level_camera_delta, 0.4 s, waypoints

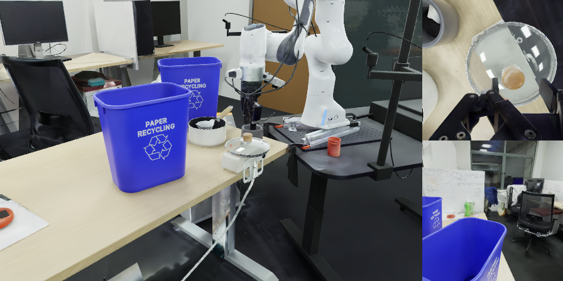R 138 439 1162, 0 100 1, 29 1 -96, 58. Camera 593, 0 40 92, 100 1 0

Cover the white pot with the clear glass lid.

R496548500499499496501
